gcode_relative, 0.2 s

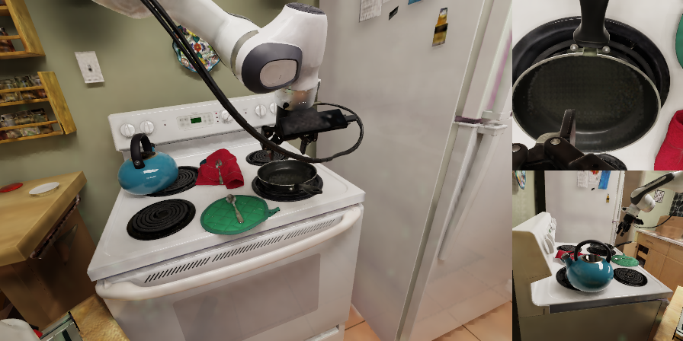R 617 -56 151, 24 30 -92, -79 61 -1, 86. Camera 108 -381 394, 68 59 -43, 62 -78 -9

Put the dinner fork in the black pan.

G91 G1 X-7.4 Y55.0 Z3.6 A-0.5 B0.8 C-0.1 S88.3
